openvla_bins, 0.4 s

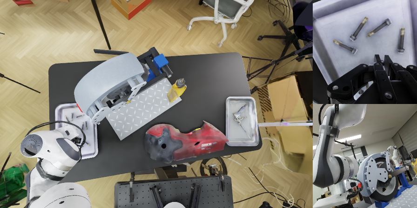R -449 183 797, -15 16 98, -97 -21 -11, 13. Camera 904, 13 -17 -98

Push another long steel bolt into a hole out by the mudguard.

163 129 104 133 128 106 0
